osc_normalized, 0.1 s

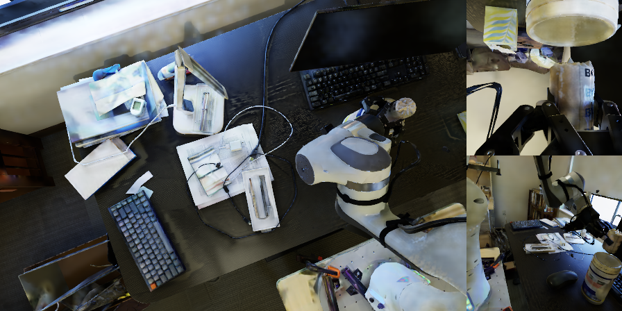R 497 -129 287, 10 -92 -38, 99 11 -2, 42. Camera 498 333 1048, 8 -3 -100, -39 -92 0

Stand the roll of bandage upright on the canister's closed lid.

[0.000, 0.001, -0.020, 0.002, 0.003, 0.006, 0.97]
